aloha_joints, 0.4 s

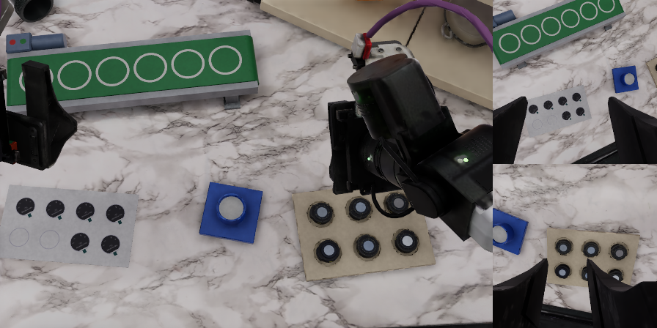R joints 34 84 65 -38 8 21, 294 -113 142, 51 20 -83, 22 -97 -10, 44. L joints -3 64 68 -44 17 2, 298 242 258, 71 -32 -63, -29 -94 15, 86. Camera 23 18 853, 35 0 -94, 3 -100 1
[-0.058, 1.114, 1.190, -0.774, 0.291, 0.029, 1.00, 0.597, 1.466, 1.140, -0.662, 0.133, 0.370, 0.51]

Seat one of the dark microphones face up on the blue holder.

[-0.058, 1.114, 1.190, -0.774, 0.291, 0.029, 1.00, 0.660, 1.643, 1.174, -0.707, 0.072, 0.184, 0.51]
